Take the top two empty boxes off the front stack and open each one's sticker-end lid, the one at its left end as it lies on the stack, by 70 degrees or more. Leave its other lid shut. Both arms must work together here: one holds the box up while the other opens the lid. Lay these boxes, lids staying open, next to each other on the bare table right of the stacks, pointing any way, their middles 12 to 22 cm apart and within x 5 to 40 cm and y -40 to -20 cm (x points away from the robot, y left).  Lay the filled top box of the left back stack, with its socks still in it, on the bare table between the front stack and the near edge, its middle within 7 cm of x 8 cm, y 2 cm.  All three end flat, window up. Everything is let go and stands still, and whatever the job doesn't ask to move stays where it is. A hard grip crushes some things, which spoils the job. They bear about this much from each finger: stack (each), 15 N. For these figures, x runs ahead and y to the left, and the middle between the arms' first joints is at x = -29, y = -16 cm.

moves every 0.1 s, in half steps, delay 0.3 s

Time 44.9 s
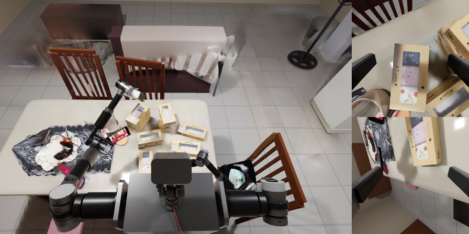C555 R479781353425564517563577487080e601785310 L439756465517590539592500461081e389733368

hold
hold
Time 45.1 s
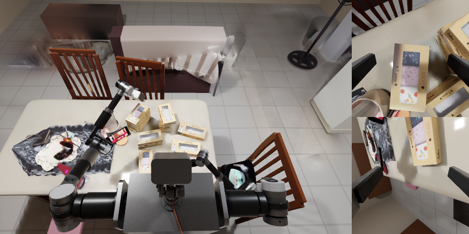C555 R479781353425564517563577487080e601785310 L439756465517590539592500461081e389733368

done
